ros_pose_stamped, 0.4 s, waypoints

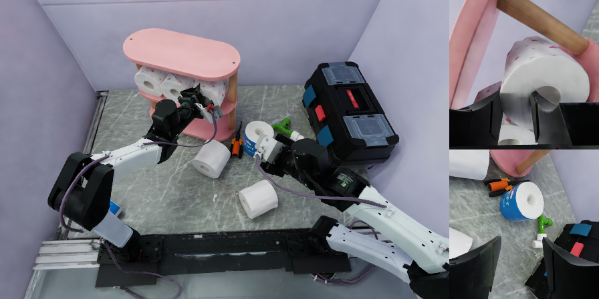R 233 -157 226, 77 44 -45, 63 -49 61, 55. L 444 61 280, 79 -61 6, -27 -43 -86, 32. Camera -155 12 860, 53 -3 -85, -4 -100 1
right_pose: {position: {x: 0.2333, y: -0.1567, z: 0.2262}, orientation: {x: 0.688, y: 0.504, z: 0.519, w: 0.060}}
right_gripper: {position: 0.0548}
left_pose: {position: {x: 0.4436, y: 0.0605, z: 0.2795}, orientation: {x: -0.451, y: 0.514, z: -0.716, w: 0.138}}
left_gripper: {position: 0.0319}

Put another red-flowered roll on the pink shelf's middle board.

right_pose: {position: {x: 0.2332, y: -0.1567, z: 0.2260}, orientation: {x: 0.688, y: 0.504, z: 0.519, w: 0.060}}
left_pose: {position: {x: 0.4483, y: 0.0594, z: 0.2730}, orientation: {x: -0.455, y: 0.514, z: -0.714, w: 0.137}}
left_gripper: {position: 0.0603}
